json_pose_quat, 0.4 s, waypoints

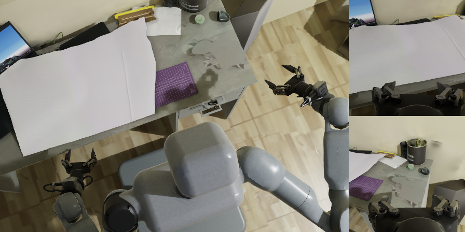R 288 -457 242, 75 31 -58, 36 -93 -3, 89. L 289 323 87, 76 -25 -60, -28 -96 4, 89. Camera -51 59 1781, 20 -7 -98, -34 -94 0
{"right": {"position": [0.288, -0.457, 0.242], "rotation": [0.097, -0.876, -0.154, -0.447], "gripper": 0.089}, "left": {"position": [0.289, 0.323, 0.087], "rotation": [0.081, 0.886, -0.120, 0.440], "gripper": 0.089}}

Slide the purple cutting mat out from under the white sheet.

{"right": {"position": [0.291, -0.430, 0.221], "rotation": [0.126, -0.888, -0.100, -0.430]}, "left": {"position": [0.284, 0.291, 0.080], "rotation": [0.154, 0.893, -0.085, 0.415], "gripper": 0.080}}
